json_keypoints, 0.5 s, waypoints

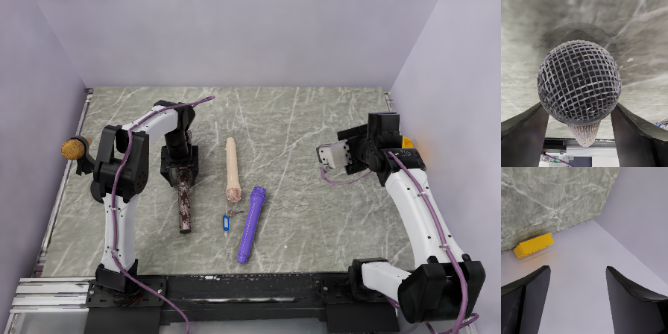R 338 -323 234, 69 3 -73, 69 29 67, 57. L 331 188 26, -18 -1 -98, 9 -100 0, 61. Camera -181 9 964, 51 -3 -86, -2 -100 3
{"right": {"points": [255.2, -327.4, 320.6, 311.4, -334.5, 208.1, 364.1, -312.1, 259.1]}, "left": {"points": [352.4, 189.2, 144.2, 334.8, 147.5, 26.0, 327.7, 228.0, 26.3]}}

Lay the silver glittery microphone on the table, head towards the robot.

{"right": {"points": [254.7, -327.3, 320.5, 311.3, -334.3, 208.2, 363.7, -311.8, 259.4]}, "left": {"points": [351.2, 188.8, 143.5, 331.2, 171.7, 25.3, 327.8, 203.9, 25.6]}}
